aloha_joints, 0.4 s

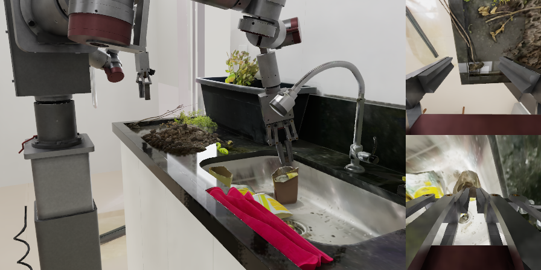R joints -11 76 16 -44 64 80 -19, 554 -218 20, 25 -4 -97, 87 -42 25, 12. L joints 34 48 -66 -115 -80 129 -68, 322 453 120, 3 -3 -100, -3 -100 3, 82. Camera -83 -1011 326, 41 88 -24, 91 -42 0
[0.600, 0.841, -1.144, -2.002, -1.397, 2.255, -1.187, 0.99, -0.185, 1.323, 0.283, -0.777, 1.119, 1.400, -0.328, 0.14]

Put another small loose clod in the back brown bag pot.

[0.600, 0.841, -1.144, -2.002, -1.397, 2.255, -1.187, 0.99, -0.229, 1.349, 0.282, -0.731, 1.096, 1.346, -0.336, 0.07]
